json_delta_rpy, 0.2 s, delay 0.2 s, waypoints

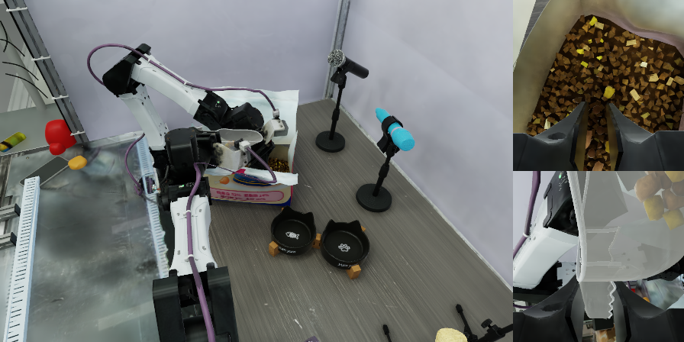R 84 117 315, 46 87 -19, 4 -23 -97, 26. L 284 154 115, 70 -8 -71, -12 -99 0, 16. Camera 8 -529 843, 24 65 -72, 94 -34 0

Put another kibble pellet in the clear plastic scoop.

{"right": {"position": {"x": -0.2, "y": 0.1, "z": 0.4}, "rotation": {"roll": 0.3, "pitch": -0.7, "yaw": 0.0}, "grip": 0.00}, "left": {"position": {"x": -1.9, "y": 0.7, "z": 0.0}, "rotation": {"roll": 0.2, "pitch": 0.3, "yaw": -0.8}, "grip": 0.00}}
